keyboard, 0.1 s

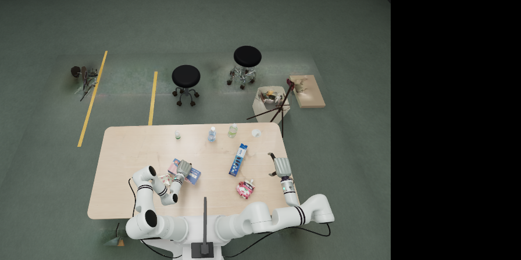R 448 1163 434, -53 77 36, -3 -44 90, 103, tips -28 72 135, -31 167 131, -37 89 85, -45 91 64, -61 91 54. L -71 1353 445, -14 99 0, 47 6 88, 89, tips -6 83 131, 5 162 135, 16 87 86, 30 90 69, 48 90 62. Camera 1440, 0 87 50, 100 0 0

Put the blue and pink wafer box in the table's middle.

L> d9 f3 w2 e4 x15
